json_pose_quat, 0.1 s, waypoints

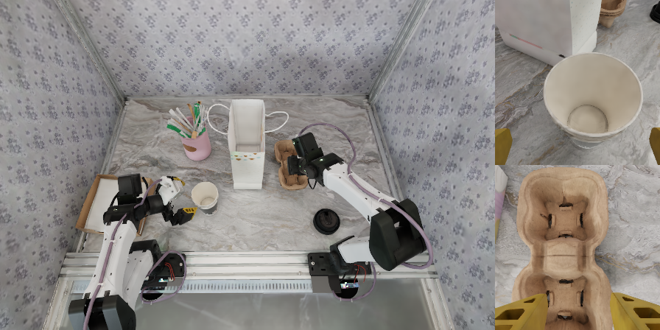R 319 -191 117, 55 4 -83, 9 -100 1, 43. L 185 189 139, 42 -77 -48, -88 -48 0, 93. Camera -166 -11 952, 50 1 -87, 0 -100 -1
{"right": {"position": [0.319, -0.191, 0.117], "rotation": [0.008, -0.956, -0.045, -0.290], "gripper": 0.043}, "left": {"position": [0.185, 0.189, 0.139], "rotation": [0.258, 0.742, -0.437, 0.438], "gripper": 0.093}}

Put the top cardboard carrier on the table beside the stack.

{"right": {"position": [0.320, -0.191, 0.117], "rotation": [0.010, -0.955, -0.047, -0.294]}, "left": {"position": [0.181, 0.183, 0.151], "rotation": [0.275, 0.727, -0.447, 0.443]}}
